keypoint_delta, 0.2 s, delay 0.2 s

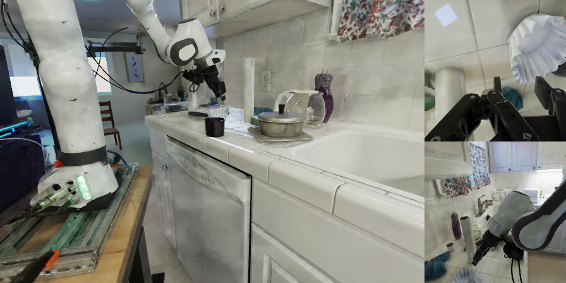R 36 76 992, 35 84 43, -49 -22 84, 40. Camera 198, -1 28 96, 100 3 0

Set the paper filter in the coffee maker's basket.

R506497507500496506503499498
